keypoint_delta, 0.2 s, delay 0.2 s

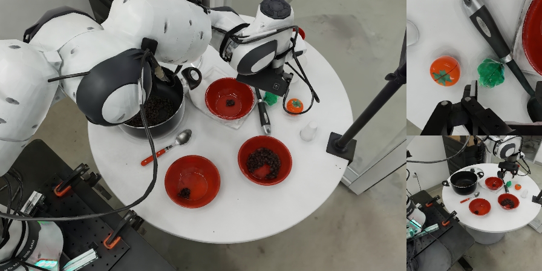R 201 831 599, 13 99 9, -88 8 47, 70. Camera 950, 0 89 46, 100 0 0

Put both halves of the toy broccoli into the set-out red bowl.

R508501505496501504504500500
